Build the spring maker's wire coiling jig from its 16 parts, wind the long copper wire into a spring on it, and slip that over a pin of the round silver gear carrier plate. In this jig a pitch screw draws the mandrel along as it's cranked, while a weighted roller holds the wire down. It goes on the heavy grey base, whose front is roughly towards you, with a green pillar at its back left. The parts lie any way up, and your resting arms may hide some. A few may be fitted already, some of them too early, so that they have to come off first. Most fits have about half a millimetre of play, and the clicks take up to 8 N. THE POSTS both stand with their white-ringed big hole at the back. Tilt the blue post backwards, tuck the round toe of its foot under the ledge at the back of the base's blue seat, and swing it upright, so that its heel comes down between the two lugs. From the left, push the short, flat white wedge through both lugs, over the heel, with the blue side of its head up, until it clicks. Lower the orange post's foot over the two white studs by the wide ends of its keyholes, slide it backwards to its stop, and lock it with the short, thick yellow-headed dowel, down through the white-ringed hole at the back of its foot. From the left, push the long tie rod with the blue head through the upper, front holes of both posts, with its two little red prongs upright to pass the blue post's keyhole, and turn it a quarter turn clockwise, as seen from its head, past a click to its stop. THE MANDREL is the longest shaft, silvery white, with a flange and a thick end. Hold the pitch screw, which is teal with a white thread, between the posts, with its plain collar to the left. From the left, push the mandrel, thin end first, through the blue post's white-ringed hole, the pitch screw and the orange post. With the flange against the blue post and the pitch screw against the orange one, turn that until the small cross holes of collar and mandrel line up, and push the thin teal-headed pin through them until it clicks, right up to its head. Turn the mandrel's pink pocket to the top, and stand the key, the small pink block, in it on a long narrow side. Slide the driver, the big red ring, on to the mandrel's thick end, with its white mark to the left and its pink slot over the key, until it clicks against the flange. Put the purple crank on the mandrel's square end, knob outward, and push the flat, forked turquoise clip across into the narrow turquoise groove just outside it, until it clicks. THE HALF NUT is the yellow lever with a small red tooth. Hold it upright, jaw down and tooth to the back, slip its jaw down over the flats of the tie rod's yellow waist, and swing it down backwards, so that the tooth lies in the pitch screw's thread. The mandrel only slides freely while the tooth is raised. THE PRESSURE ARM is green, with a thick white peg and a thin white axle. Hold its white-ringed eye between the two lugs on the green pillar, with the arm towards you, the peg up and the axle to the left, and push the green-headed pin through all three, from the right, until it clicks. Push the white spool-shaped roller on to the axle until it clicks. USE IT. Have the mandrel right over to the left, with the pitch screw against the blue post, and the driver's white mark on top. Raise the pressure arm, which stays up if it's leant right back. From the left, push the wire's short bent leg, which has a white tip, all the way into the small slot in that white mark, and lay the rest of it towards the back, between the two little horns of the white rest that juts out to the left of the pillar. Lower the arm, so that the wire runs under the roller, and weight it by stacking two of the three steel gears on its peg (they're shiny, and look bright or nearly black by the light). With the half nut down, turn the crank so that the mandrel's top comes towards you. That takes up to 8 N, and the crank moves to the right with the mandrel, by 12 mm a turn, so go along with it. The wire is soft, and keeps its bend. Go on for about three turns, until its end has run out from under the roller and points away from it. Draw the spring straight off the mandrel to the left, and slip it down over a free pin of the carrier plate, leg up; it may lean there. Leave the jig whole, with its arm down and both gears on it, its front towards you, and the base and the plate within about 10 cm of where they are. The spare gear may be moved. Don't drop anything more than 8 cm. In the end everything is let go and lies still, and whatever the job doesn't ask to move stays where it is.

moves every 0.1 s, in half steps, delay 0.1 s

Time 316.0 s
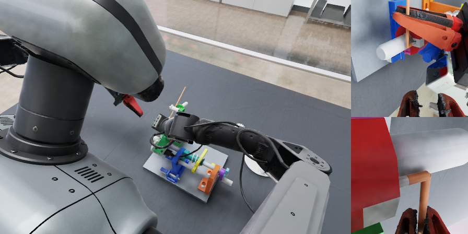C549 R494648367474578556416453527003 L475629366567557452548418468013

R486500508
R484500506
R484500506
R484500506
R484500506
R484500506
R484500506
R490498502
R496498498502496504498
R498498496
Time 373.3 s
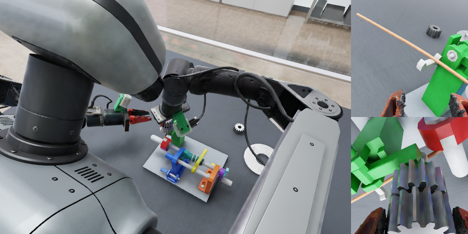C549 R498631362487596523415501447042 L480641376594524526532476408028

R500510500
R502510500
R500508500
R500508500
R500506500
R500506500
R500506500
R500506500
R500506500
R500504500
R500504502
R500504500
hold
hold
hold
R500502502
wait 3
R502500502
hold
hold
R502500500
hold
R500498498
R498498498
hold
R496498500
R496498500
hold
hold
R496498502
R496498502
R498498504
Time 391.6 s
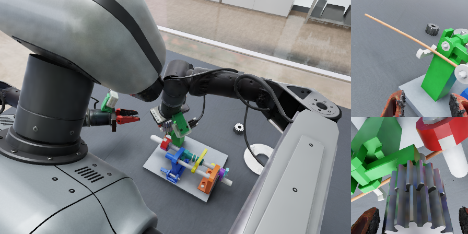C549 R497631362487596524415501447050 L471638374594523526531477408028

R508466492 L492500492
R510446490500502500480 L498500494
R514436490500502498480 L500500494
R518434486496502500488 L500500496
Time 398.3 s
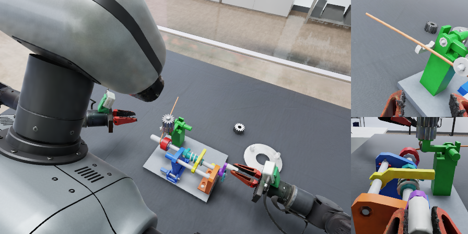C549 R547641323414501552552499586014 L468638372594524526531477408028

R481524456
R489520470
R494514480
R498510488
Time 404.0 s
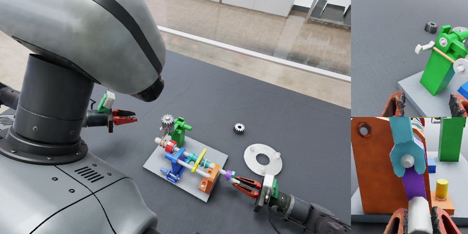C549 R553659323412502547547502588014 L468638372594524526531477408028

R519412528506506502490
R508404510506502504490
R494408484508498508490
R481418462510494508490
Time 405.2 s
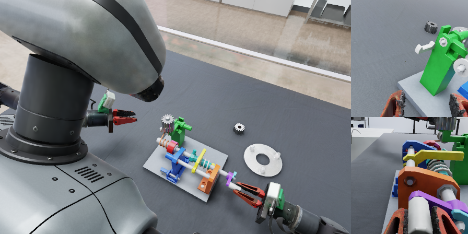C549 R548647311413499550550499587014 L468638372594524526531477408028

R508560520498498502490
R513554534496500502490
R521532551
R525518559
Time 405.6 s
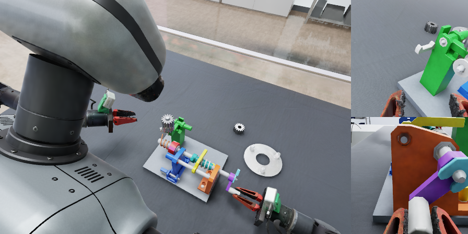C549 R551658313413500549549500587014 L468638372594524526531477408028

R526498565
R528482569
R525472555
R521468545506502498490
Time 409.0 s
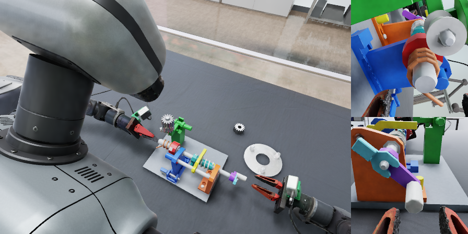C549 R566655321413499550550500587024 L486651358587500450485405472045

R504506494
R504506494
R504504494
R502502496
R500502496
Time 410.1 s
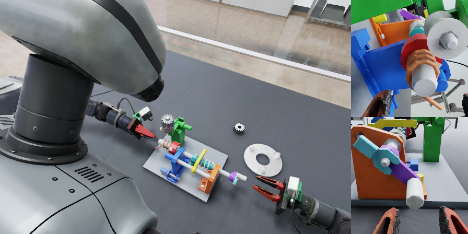C549 R567656320413499550550500587024 L487651357587500450484405473045

L539498475
L547498467
L545494467
L537492471
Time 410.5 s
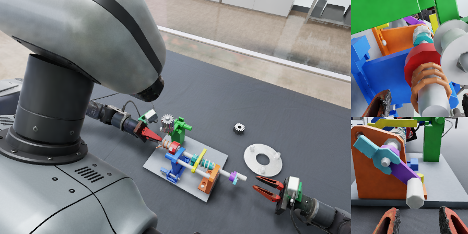C549 R567656320413499550550500587024 L493652355588500452485405472045

L526496481
L520496484
L510496490
L504498494
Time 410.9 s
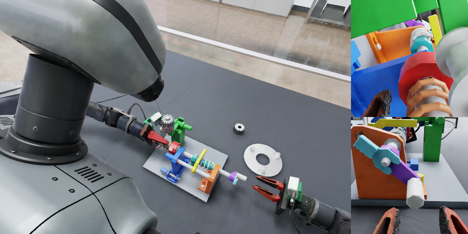C549 R567656320413499550550500587024 L499651351587500451484405473045

L500498498500500500495
L500498498500500500495
L500498498502500500494
L500498498502500500494
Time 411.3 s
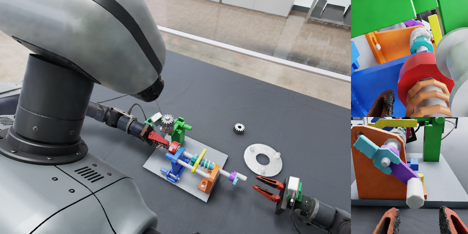C549 R567656320413499550550500587024 L499651351587500451484405473041

L500498498500500500494
L500498500500500500494
L500500500500500500494
L500500500500500500494
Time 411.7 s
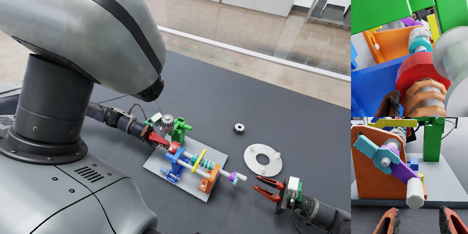C549 R567656320413499550550500587024 L499651350587500451484405473033

L500500500500500500494
L500500500500500500494
L500500500500500500495
L500500500500500500495
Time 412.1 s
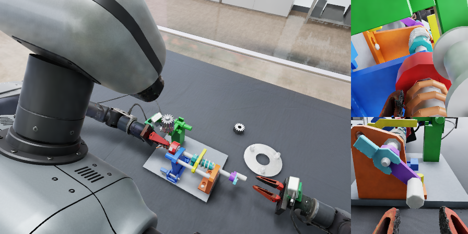C549 R567656320413499550550500587024 L499651350587500451484405473030

L500500500500500500507
hold
hold
hold
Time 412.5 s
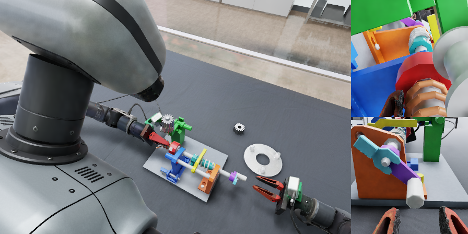C549 R567656320413499550550500587024 L499651350587500451484405473029

L488502510
L476504519
L465502521
L461502521
L463502521
L463504521
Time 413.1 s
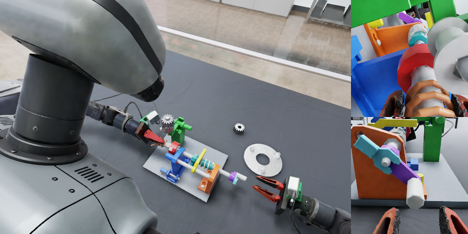C549 R567656320413499550550500587024 L494651353587499451484405473029

L463504521
L463504523
L463504523
L463506525
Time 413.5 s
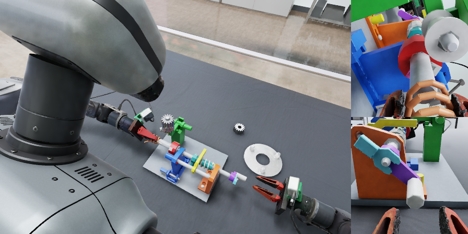C549 R567656320413499550550500587024 L488650356587499450483405473029

L467504521
L472506519
L484504512
L492504508
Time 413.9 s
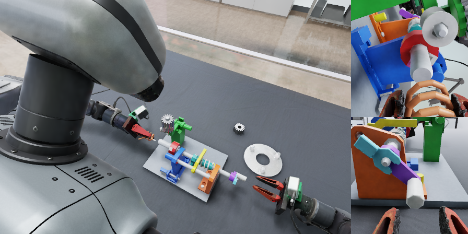C549 R567656320413499550550500587024 L483650359587499450483405473029

L496504504
L496504504
L496504504
L496502504
L498502502
hold
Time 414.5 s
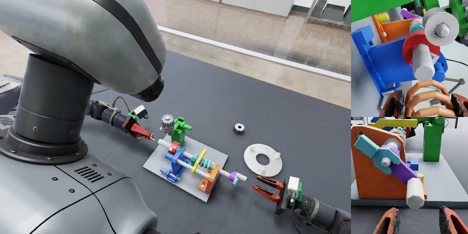C549 R567656320413499550550500587024 L482651360587499451484405473029

hold
hold
R492488500498498500520 L502482496496500500500
R482476502496498498520 L504464490492498498500
R468444499496498492512 L507436476478498493500
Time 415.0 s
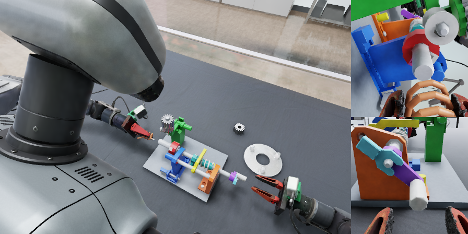C549 R565655320413500549549501587037 L482650359587499451484404475029

R460418497494498488500 L505420464466498491500
R448394499494496486500 L505402458454496489500
R438386504492496482500 L505394456446494489500
R420388518494494482500 L505408458454496491500
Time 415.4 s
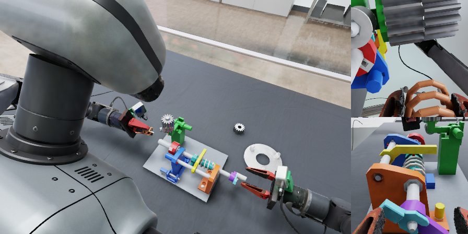C549 R554642320412510547547505588044 L483633354588481457478402500029

R409394528496494482500 L503424464466500493500
R397408537498494486500 L503446476480500498500
R385416543498492486500 L502460484490500498500
R379432549498492488500 L502480492
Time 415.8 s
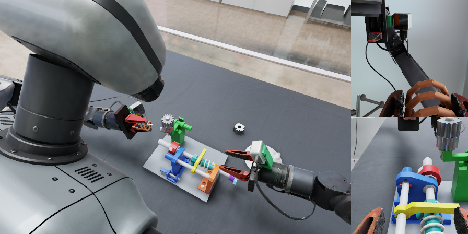C549 R535626324413523543546507589044 L484620348587469463474405520029

R371436555502490490500 L502490496
R375450553502490492500 L502496498
R379458549504490492500 L502496498
R389470545504490494500 L502496498
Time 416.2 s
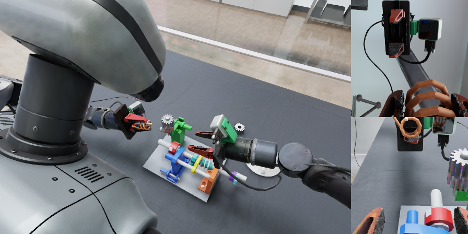C549 R514618334414531541545509589044 L484618347587468464474406521029

R395476541504490496500 L502496498
R411486536502492496500
R423492530504492496500
R443498521502492498500
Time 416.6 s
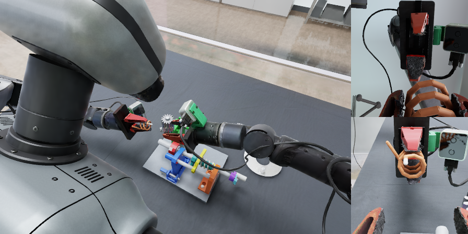C549 R498616342414534539544508589044 L484618347587468464474406521029

R456500513500494500500
R474500507
R486498502
R494500502
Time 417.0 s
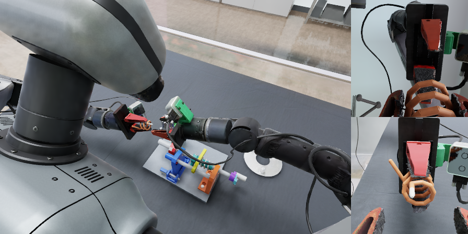C549 R492615344413534537542508591044 L484618347587468463474406521029

hold
hold
hold
hold
hold
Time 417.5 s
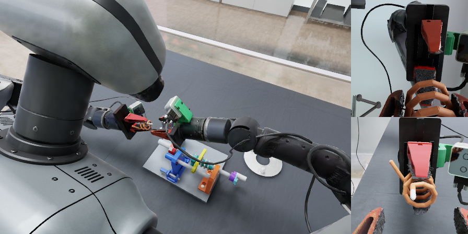C549 R491615344413534536541508591044 L484618347587468463474406521029

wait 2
R490502506
R478506511502500502500
R460512517504498502500
R447518521504496504500
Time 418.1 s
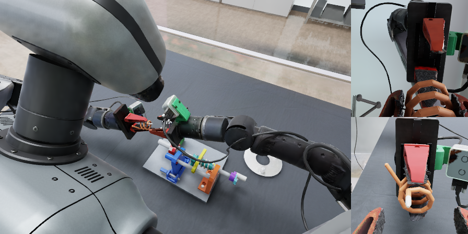C549 R489616346414534537542506591044 L484618347587468463474406521029

R448516517502496504500
R454516511
R468510505
R476508503
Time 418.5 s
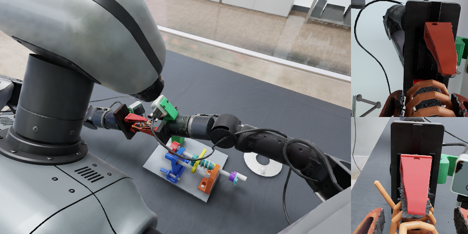C549 R482619350413533537540505591044 L484618347587468463474406521030

R486504502
R492504500
R498502498500500500495
R498502498500500500495
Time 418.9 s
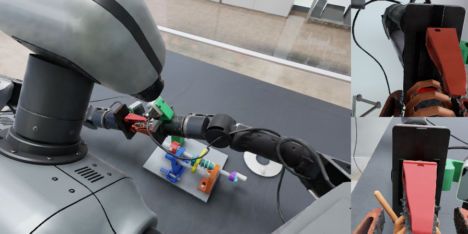C549 R479620350413532536540505592043 L484618347587468463474406521030

R500502498500500500494
R500502498498500500494
R500500498500500500494
R500500500500500500494
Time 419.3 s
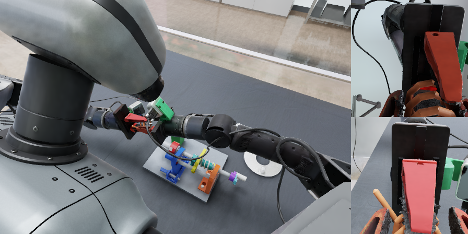C549 R479620350413532536540505591036 L484618347587468463474406521030

R500500500500500500494
R500500500500500500494
R500500500500500500494
R500500500500500500494
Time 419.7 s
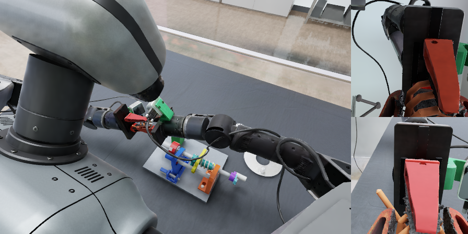C549 R479620350413532536540506592029 L484618347587468464474406521030

R500500500500500500495
R500500500500500500495
R500500500500500500507
hold
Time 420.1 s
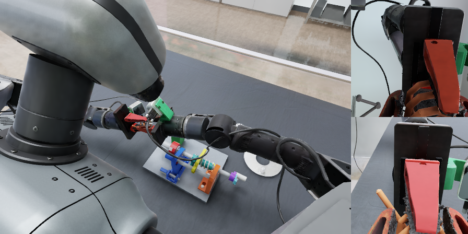C549 R479620350413532536540506592029 L484618347587468464474406521030

hold
hold
L500500500500500500514
L500500500500500500510
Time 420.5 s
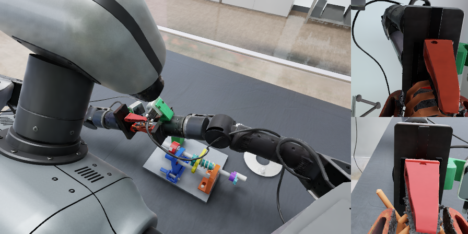C549 R479620350413532536540506592029 L484618347587468464474406521031

L500500500500500500506
hold
L484508506
L468516511
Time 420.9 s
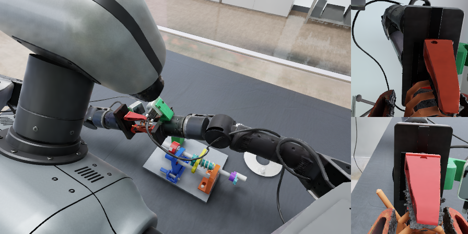C549 R479620350413532536540506592029 L484618347587468463474406521040

R516502496496504500500 L453522523
R534506495492510500500 L445530529
R574510494484522498500 L459524533506500500500
R602512491478532495500 L477518535514502496500
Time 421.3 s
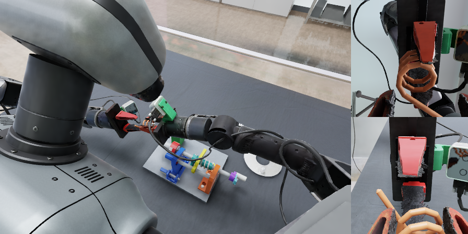C549 R483621350414534539544510589029 L476620350586467462473406521040

R634516489468544493500 L503514554532504489500
R652516488462552491500 L518512570546506481500
R664516488458560491500 L546508579561510473500
R664514488456564491500 L566504578571512470500
